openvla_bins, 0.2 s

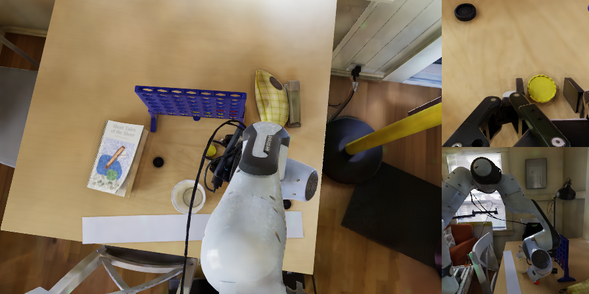R -24 11 966, -66 -21 72, 45 -88 15, 49. Camera 968, 0 -16 -99

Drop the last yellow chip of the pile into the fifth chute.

128 128 128 129 127 128 24
